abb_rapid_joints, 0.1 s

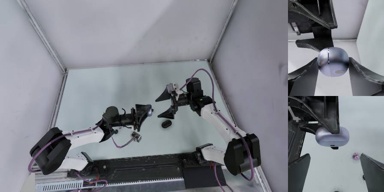R joints 15 67 48 -15 -74 -33, 219 -87 241, -1 99 -15, 100 1 0, 85. L joints -47 78 28 48 40 90, 209 -39 231, 5 -100 -2, -2 2 -100, 49. Camera -186 2 956, 56 -3 -83, -7 -100 -2
T_ROB_R: MoveAbsJ [14.5,66.8,47.8,-15.4,-74.2,-33.0], vmax, fine, tool0;
T_ROB_R: g_MoveTo 85.2;
T_ROB_L: MoveAbsJ [-46.8,77.9,28.3,47.5,40.4,90.2], vmax, fine, tool0;
T_ROB_L: g_MoveTo 48.6;

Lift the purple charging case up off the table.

T_ROB_R: MoveAbsJ [18.6,65.9,42.3,-1.6,-70.6,-22.7], vmax, fine, tool0;
T_ROB_L: g_MoveTo 3.9;
